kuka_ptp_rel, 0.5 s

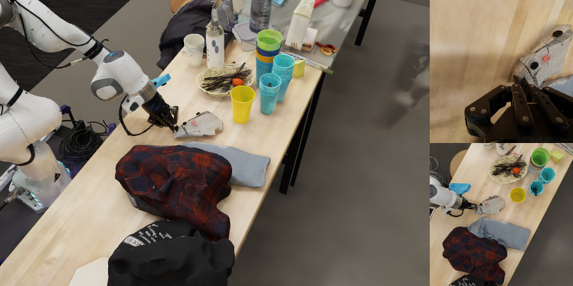R joints -25 -36 92 -158 53 172 97, 335 319 29, 52 6 -85, 82 22 52, 9. Camera 821 -487 1118, -24 57 -78, 93 38 0

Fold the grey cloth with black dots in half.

PTP_REL {A1 10.59, A2 -7.84, A3 -9.45, A4 1.46, A5 -8.15, A6 -22.73, A7 5.09}
GRIP(0.0)
